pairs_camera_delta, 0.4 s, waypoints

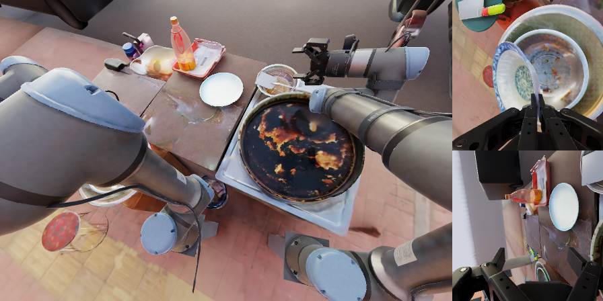R 240 -310 585, -78 -29 55, 33 56 76, 88. L -508 -3 646, -34 44 83, 93 2 37, 4. Camera 759, -10 -41 -91

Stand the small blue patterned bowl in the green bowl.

R: position x=+0 y=+0 z=+0 | L: position x=+2 y=+38 z=+97 rotation rx=+0.1 ry=-0.2 rz=+0.0 grip=-4
